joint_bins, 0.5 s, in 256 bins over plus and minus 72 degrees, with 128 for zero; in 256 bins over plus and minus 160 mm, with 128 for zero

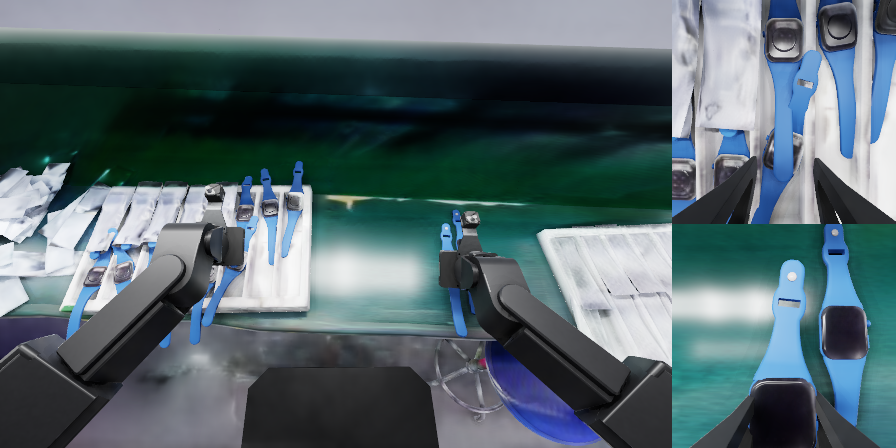R joints -1 30 39 -99 -31 -41 52, 455 -226 38, 46 -3 -89, -4 -100 1, 37. L joints 6 -30 -35 103 28 36 -67, 477 227 80, 39 -1 -92, -1 -100 0, 42. Torso joints 20. Base. Camera 220 24 625, 50 -1 -87, -1 -100 1

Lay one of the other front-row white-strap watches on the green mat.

128 127 127 128 128 128 128 0 127 128 129 128 128 128 128 112 128 128 128 128
